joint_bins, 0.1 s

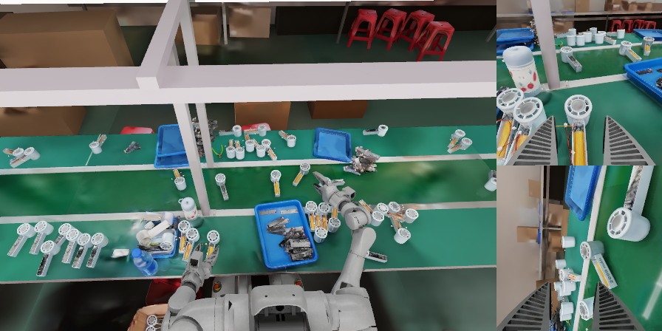R joints -65 -8 28 -106 117 -40 -54, 663 -301 153, 88 29 -38, -36 -12 -93, 64. L joints 139 4 -22 -165 -13 38 -18, 333 239 97, 83 -18 -53, -21 -98 0, 72. Camera -121 78 1242, 63 -2 -78, -2 -100 1

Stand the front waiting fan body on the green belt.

128 128 128 128 128 128 128 139 129 128 128 128 128 128 128 154
